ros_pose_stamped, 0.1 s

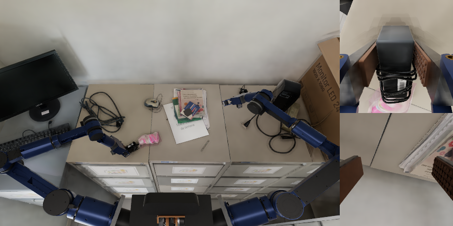R 617 -344 144, 51 24 -83, -43 90 1, 74. L 335 262 28, 15 -21 -97, 79 61 -1, 36. Camera -91 -1 1134, 53 1 -85, 1 -100 -1
right_pose: {position: {x: 0.6167, y: -0.3443, z: 0.1444}, orientation: {x: -0.208, y: 0.933, z: 0.067, w: 0.287}}
right_gripper: {position: 0.0738}
left_pose: {position: {x: 0.3347, y: 0.2619, z: 0.0278}, orientation: {x: 0.435, y: 0.891, z: -0.059, w: 0.115}}
left_gripper: {position: 0.0361}

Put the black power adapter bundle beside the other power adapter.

right_pose: {position: {x: 0.5852, y: -0.2915, z: 0.1594}, orientation: {x: -0.296, y: 0.907, z: 0.094, w: 0.284}}
right_gripper: {position: 0.0754}
left_pose: {position: {x: 0.3345, y: 0.2620, z: 0.0276}, orientation: {x: 0.435, y: 0.891, z: -0.058, w: 0.114}}
left_gripper: {position: 0.0000}
